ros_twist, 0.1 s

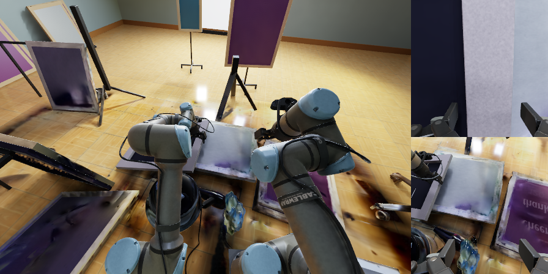R 375 -284 600, 48 1 -88, 3 -100 0, 88. L 734 27 165, -5 -26 -96, -19 -94 27, 87. Camera -109 -35 1099, 70 1 -72, 4 -100 2

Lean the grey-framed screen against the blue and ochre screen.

right_twist: {linear: {x: 0.000, y: 0.000, z: 0.000}, angular: {x: 0.00, y: 0.00, z: 0.00}}
right_gripper: {position: 0.088}
left_twist: {linear: {x: -0.004, y: 0.016, z: 0.059}, angular: {x: 0.02, y: 0.02, z: 0.00}}
left_gripper: {position: 0.087}
